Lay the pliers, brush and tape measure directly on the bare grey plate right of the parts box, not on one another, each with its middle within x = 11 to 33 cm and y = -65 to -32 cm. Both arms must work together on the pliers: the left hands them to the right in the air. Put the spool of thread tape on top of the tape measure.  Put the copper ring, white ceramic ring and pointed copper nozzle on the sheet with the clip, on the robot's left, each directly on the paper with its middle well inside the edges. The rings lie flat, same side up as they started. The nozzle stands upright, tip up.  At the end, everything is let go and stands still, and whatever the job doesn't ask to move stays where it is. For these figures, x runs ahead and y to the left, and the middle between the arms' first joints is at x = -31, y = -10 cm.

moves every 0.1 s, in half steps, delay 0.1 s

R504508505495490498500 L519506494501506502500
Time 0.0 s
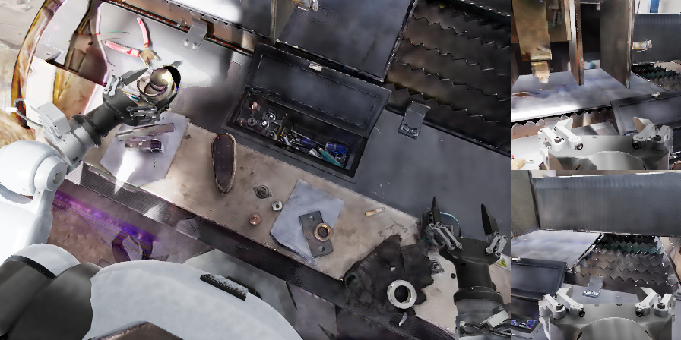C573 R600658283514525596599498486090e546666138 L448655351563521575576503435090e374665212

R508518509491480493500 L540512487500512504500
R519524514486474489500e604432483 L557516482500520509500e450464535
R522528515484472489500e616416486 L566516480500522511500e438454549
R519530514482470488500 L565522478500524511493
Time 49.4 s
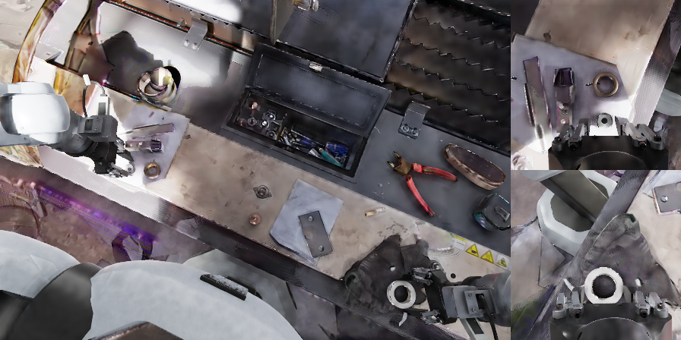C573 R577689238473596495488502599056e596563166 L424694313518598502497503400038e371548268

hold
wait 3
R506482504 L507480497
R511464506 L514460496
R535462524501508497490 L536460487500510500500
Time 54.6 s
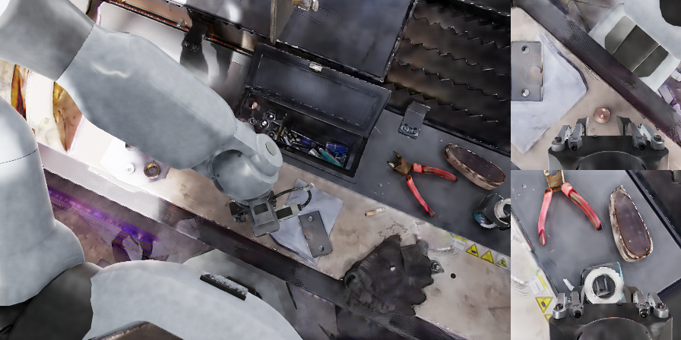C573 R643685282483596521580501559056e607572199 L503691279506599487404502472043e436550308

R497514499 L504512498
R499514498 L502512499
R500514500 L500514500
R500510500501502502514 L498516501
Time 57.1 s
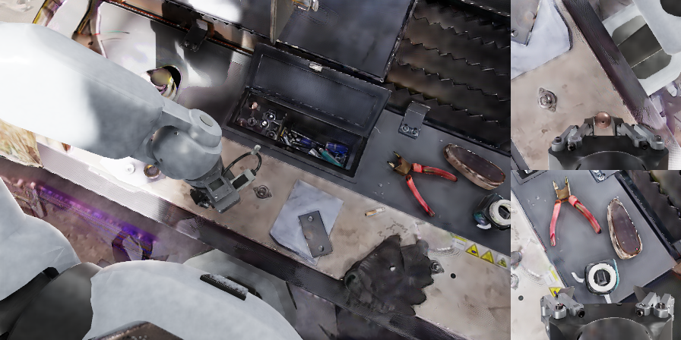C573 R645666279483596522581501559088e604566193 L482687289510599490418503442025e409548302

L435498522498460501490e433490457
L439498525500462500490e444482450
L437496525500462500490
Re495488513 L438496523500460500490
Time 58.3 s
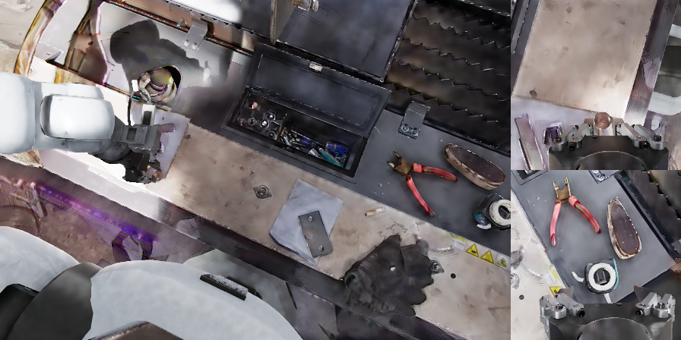C573 R645666278483596521581501559089e603564194 L442686306514599500488502401025e383541274

Re493488514 L436496532500462500490e508476464
L436498532500462500490e520474470
L434500533503468501490
L440502528502472499490
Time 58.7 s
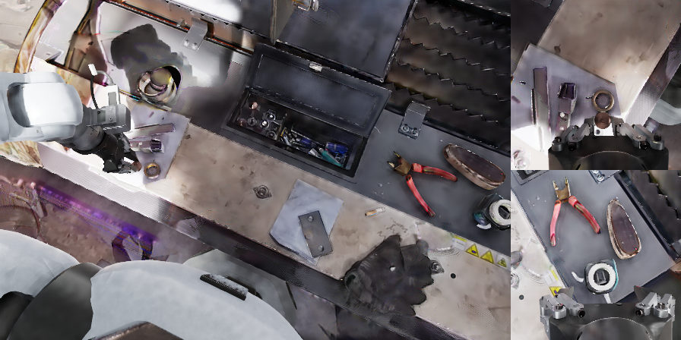C573 R645666278483596521581501559089e602562195 L428686312514599503514501401025e383537268

L451504523500476500490
L459506520500480500490e509494500
L468510516500486500490e511494506
L469514514500490500490
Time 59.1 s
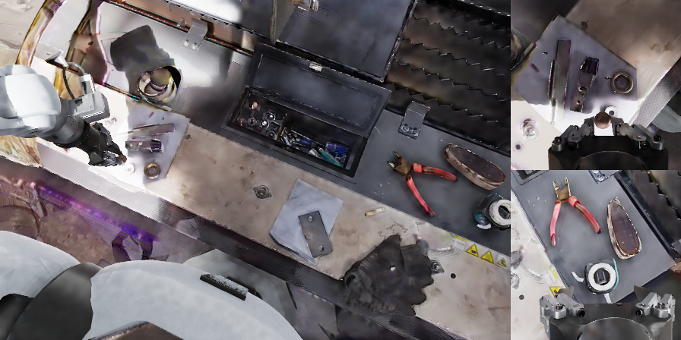C573 R645666278483596521581501559089e602562196 L419687316513599506528502404025e383537266

Re495490513 L480514509500494500490
Re495490513 L485514506
L491514504
L493516505
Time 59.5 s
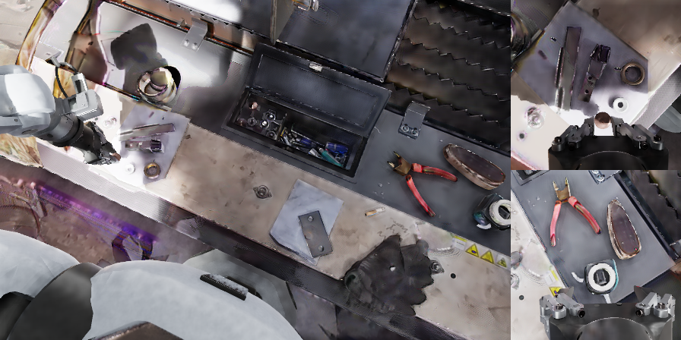C573 R645666278483596521581501559089e601561197 L414690317512599506532502405025e383537268

L497516503
L498514501
L500514500
L500516500
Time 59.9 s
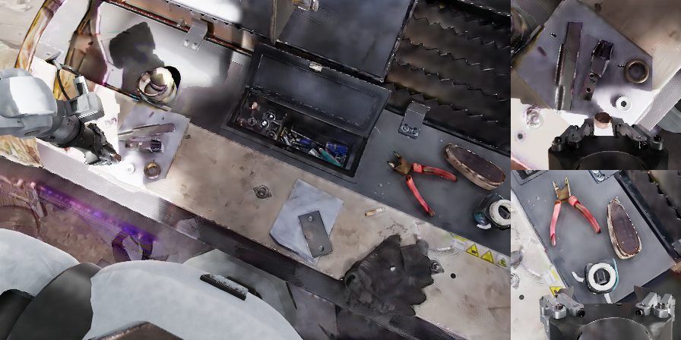C573 R645666278483596521581501559089e601561197 L414692318512599506532502405025e382539270

L500510500499498498514
Re494492511 L501504502501500497514
Re496492511 L501500502502500499511
Le505496502
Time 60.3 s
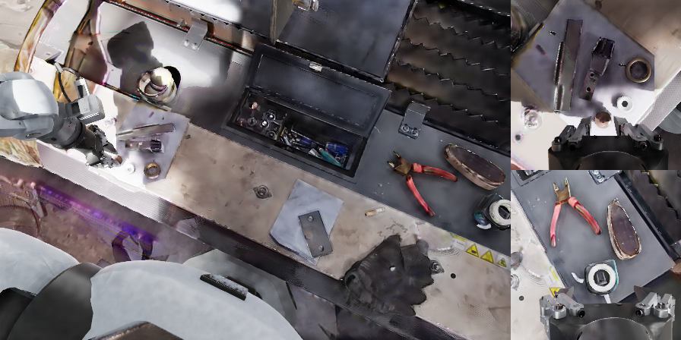C573 R644666279482596522581501559089e601560198 L413694318513599506532502405035e381540271

hold
hold
hold
hold
hold
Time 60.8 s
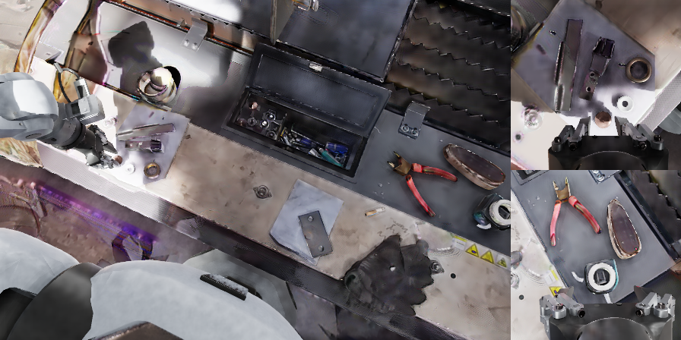C573 R645666278483596522581501559089e600560198 L413694318513599507532502405037e382540271

hold
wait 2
L500480500
L500460500
L499442503500500500506
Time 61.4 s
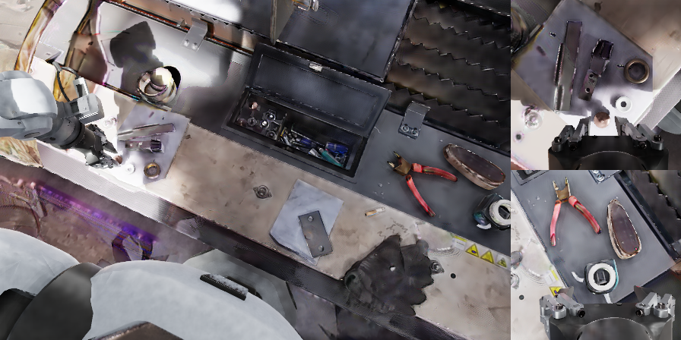C573 R645666278483596522581501559089e600560198 L414692318513599506532502405037e383538269

L496436502500500500506
L493434503502500499528
L492434501502498499525
L491444500500498500540
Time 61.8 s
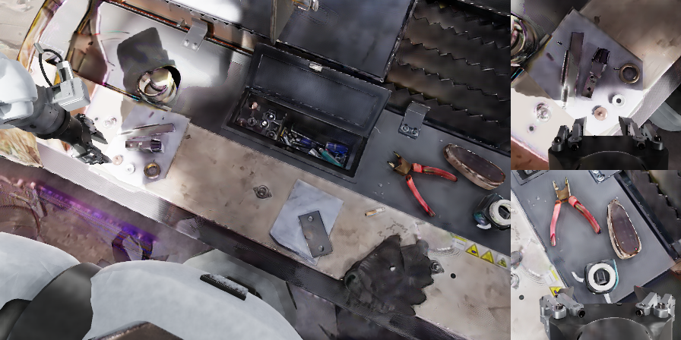C573 R645666278483596522581501559089e600560198 L413679317513599506532501405055e387532259

L492454501501500502528
L493474503503500501518
L495490504502500499505e493502488
hold
